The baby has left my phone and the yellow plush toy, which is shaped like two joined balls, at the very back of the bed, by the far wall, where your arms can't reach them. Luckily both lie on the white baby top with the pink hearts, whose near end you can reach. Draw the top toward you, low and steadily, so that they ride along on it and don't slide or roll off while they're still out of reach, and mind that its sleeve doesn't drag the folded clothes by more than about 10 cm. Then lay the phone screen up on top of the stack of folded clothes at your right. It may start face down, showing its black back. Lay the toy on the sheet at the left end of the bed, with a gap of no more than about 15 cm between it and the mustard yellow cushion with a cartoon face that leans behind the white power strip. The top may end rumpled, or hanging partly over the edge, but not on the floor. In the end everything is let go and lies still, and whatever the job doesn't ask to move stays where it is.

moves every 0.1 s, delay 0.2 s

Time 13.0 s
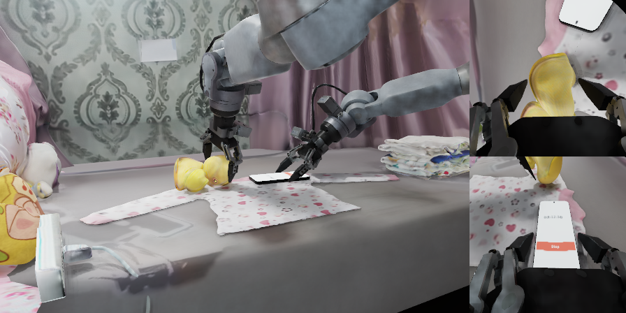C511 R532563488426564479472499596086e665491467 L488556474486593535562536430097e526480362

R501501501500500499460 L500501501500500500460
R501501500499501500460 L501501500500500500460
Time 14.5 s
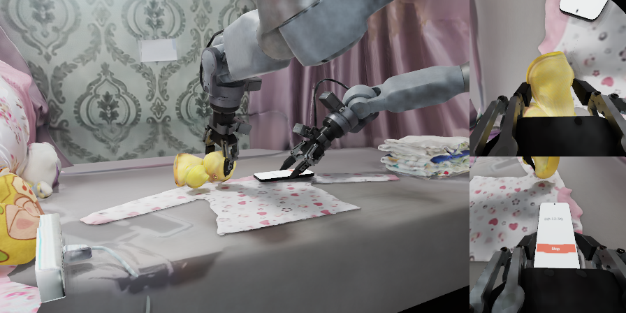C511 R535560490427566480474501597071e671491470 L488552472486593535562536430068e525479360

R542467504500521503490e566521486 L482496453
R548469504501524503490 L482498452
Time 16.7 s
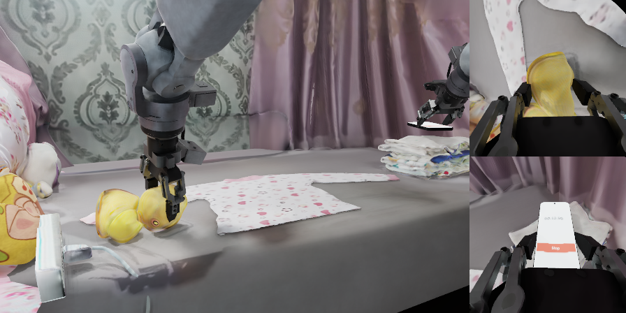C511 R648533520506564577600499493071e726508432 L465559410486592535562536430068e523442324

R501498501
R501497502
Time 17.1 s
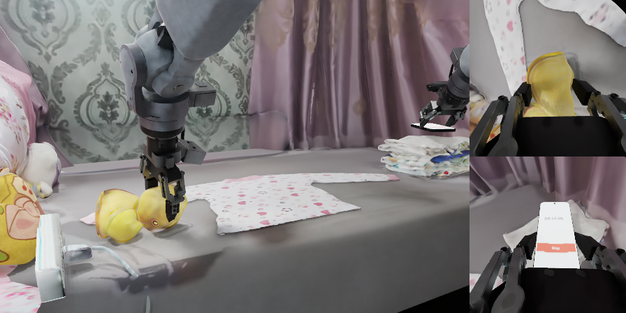C511 R650534521508564577600499491071e724509428 L465559410486592535562536430068e523442324

R500497501
R500497501
R500498501
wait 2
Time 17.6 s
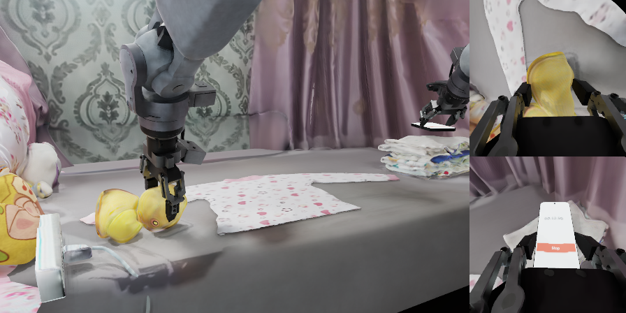C511 R650533521508564577600499490071e724509428 L465559410486592535562536430067e523442324

hold
R500504500
R500508500
R501515499e495504484
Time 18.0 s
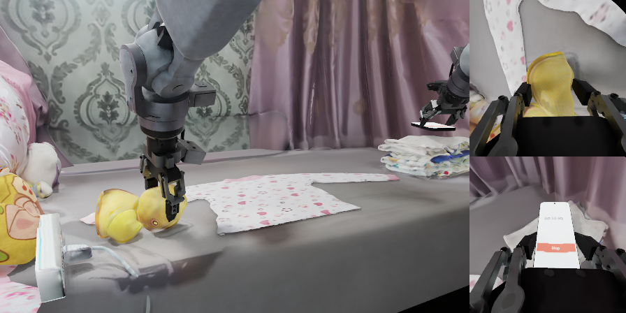C511 R650533521508563577600499490071e724509428 L465559410486592535562536430067e523442324

R501521498e494505479
R502522497
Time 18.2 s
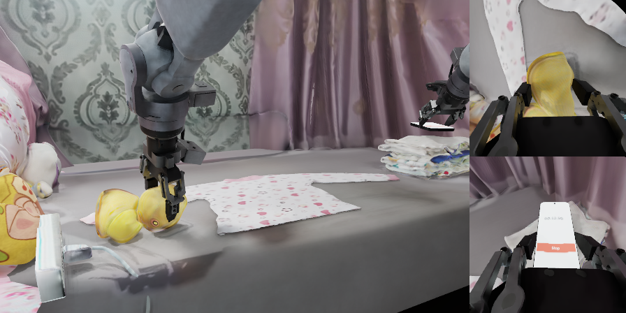C511 R649534522508563578600500490071e724510427 L465559410486592535562536430067e523442324

R503517499
R502511499
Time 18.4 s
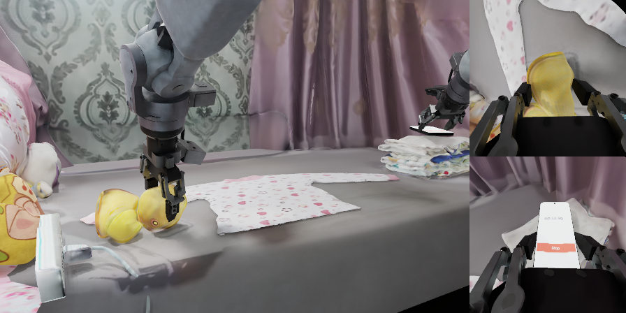C511 R649537521508563577600500491071e723511424 L465559410486592535562536430067e523442324

R502509499e495503488
R501506499e494503488
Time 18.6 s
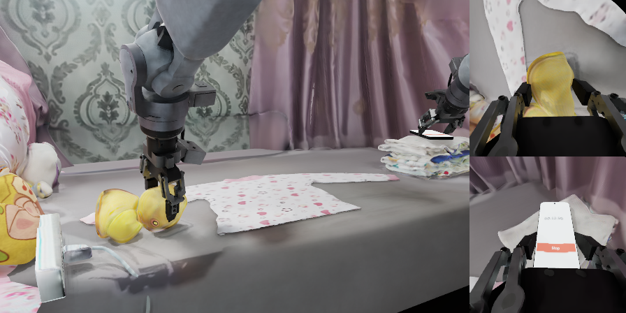C511 R649540522508563577600500490071e723511423 L465559410486592535562536430067e523442324

R501506497
R502503499
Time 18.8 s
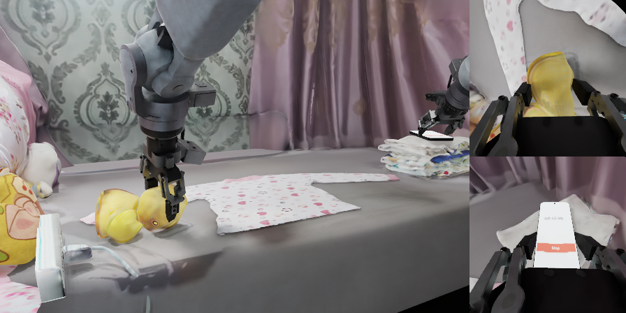C511 R649540522508563577600500490071e722511421 L465559410486592535562536430067e523442324

R501503499
R501503499
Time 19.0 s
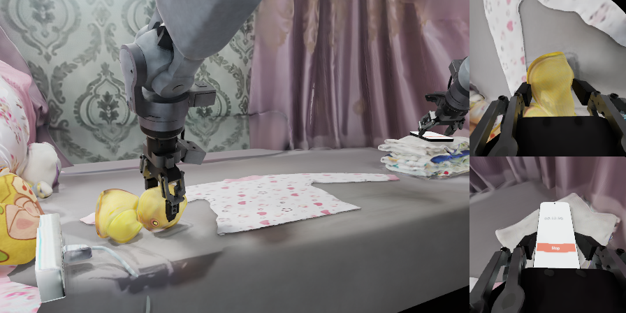C511 R650541521508563577600500490071e722511420 L465559410486592535562536430067e523442324

R501503499
R501502499
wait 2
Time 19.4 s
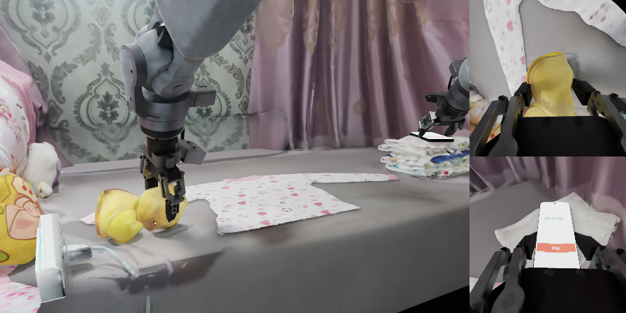C511 R650541521508563577600499490071e722511420 L465559410486592535562536430067e523442324

hold
R500501500500500500525 L500500500500500500532
R500501500500500500525 L500500500500500500532
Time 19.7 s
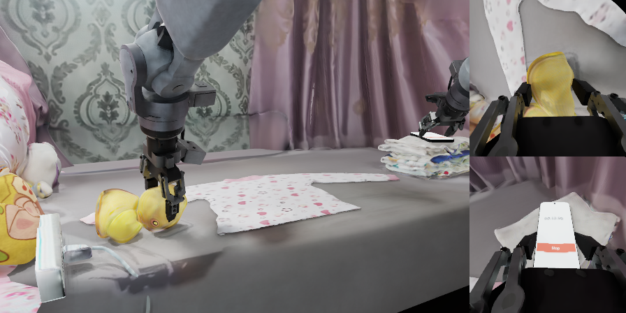C511 R650541521508563577600499490071e722511420 L465559410486592535562536430067e523442324

R500500500500500500522 L500500500500500500528
R500500500500500500508 L500500500500500500510
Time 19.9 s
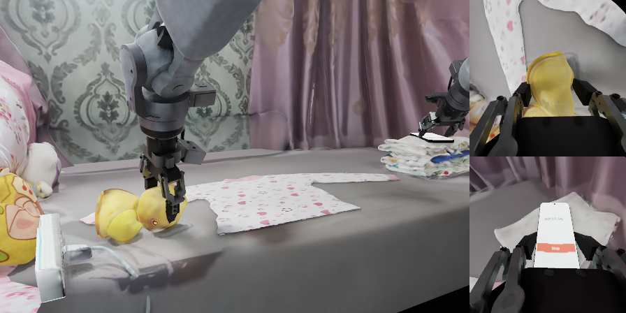C511 R650541521508563577600499490079e722511420 L465559410486592535562536430079e523442324

hold
hold
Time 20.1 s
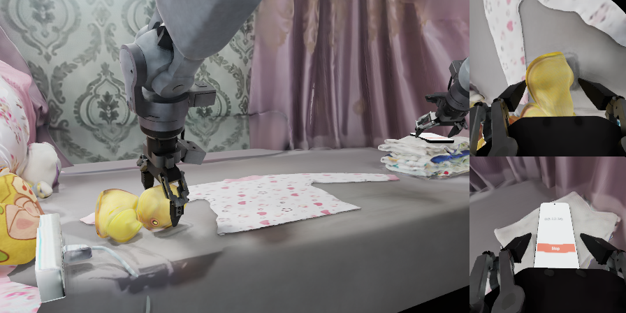C511 R650541521508563577600499490094e722511420 L465559410486592535562536430097e523442324

hold
hold
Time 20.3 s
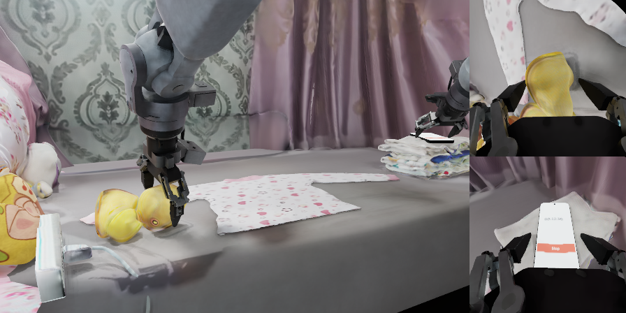C511 R650541521508563577600499490094e722511420 L465559410486592535562536430098e523442324

R500497499 L501494498
R500493498 L502488496
R499483496 L504474491
R499475493 L507466486
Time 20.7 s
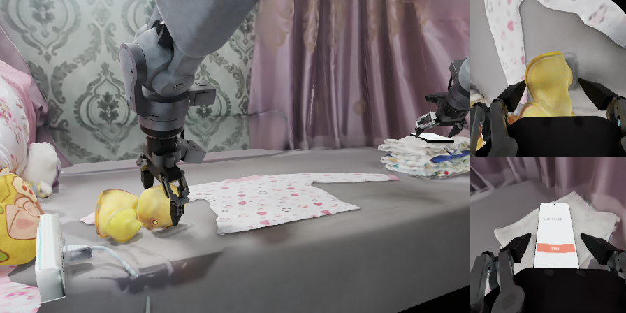C511 R650541521508563577600499490094e722511420 L465557410486592536562537431098e522437326

R498468488503498501500e498501489 L514463479497502501500
R499464484505497501500e504500486 L525465479
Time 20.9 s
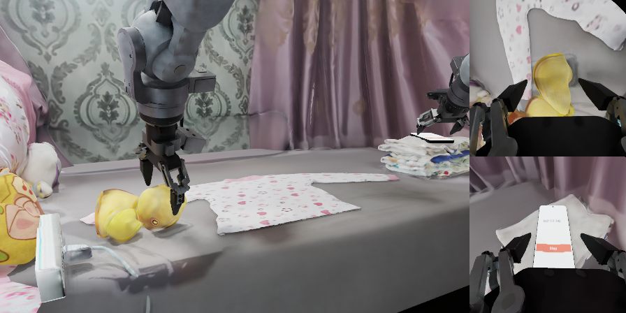C511 R651538520509563577599498490094e722512419 L465550409485592537562538432098e520421332

R500468479505496501500 L534464484
R500468479506495500500 L539466487
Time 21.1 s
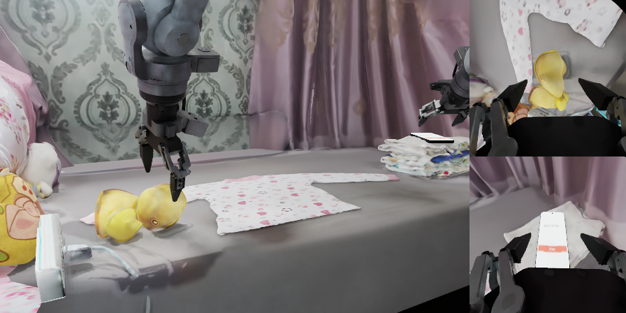C511 R651531518508561579600499491094e722512418 L468543404485592536562537431098e521405338

R500477483505496500500 L536477490
R499485488503498500500e502499484 L526485494
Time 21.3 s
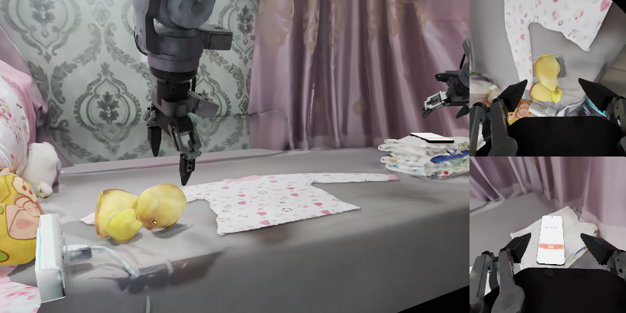C511 R651524514506558581600499494094e724511415 L473535401484592535561537430098e525394340

R499494494e497501486 L513493498
R498499496 L505497500
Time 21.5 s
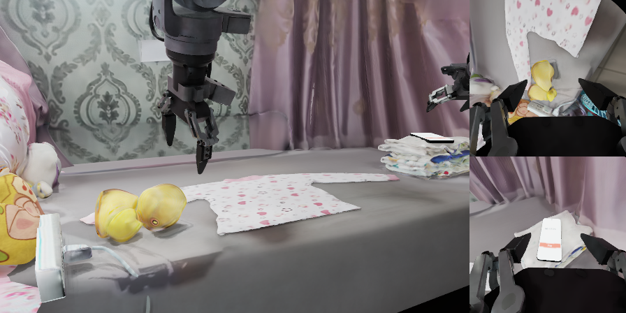C511 R651520512504555583600499496094e726510414 L479531399485592535561537430098e528387341

hold
hold
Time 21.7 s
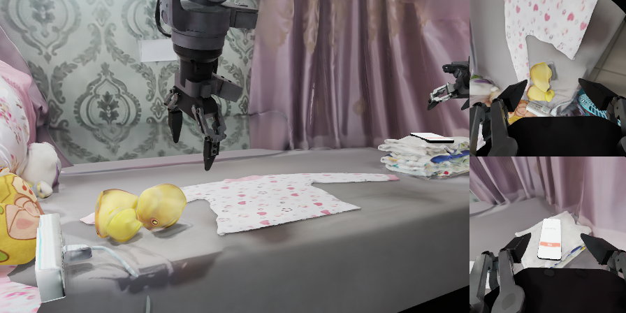C511 R651519510504555584600499496094e725510411 L481530399485592535561536430098e529386341

hold
hold
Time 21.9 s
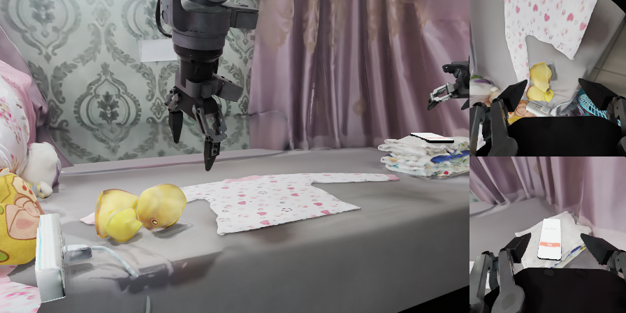C511 R651519510504555584600499496094e725510411 L482530399486592535561536430098e529386341

hold
hold
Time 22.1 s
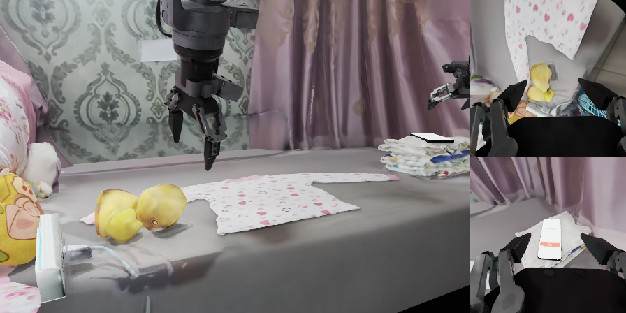C511 R651519510504555584600499496094e725510411 L482530399485592535561536430098e529386341

hold
hold
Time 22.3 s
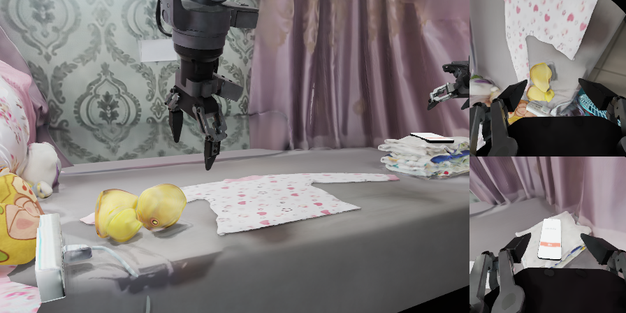C511 R651519510504555584600499496094e725510411 L482530399485592535561536430098e529385341

hold
hold
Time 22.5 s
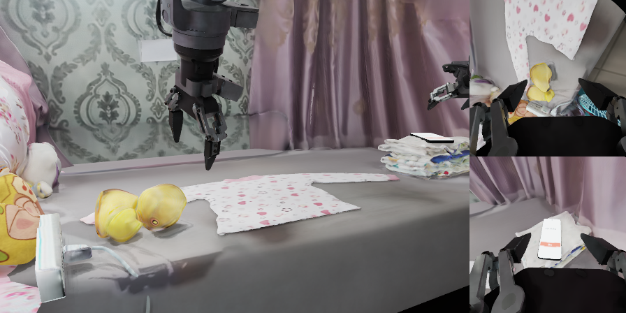C511 R651519510504555584600499496094e725510411 L482530399485592535561536430098e529385341

hold
hold
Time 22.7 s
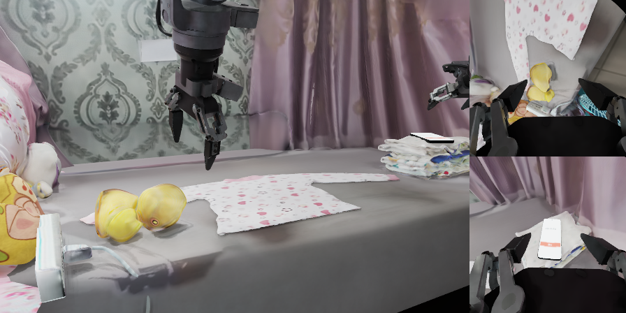C511 R651519510504555584600499496094e725510411 L482530399485592535561536430098e529385341

hold
hold
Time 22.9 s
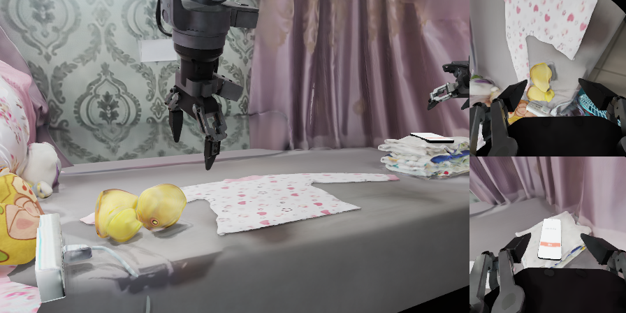C511 R651519510504555584600499496094e725510411 L482530399485592535561536430098e529385341

done
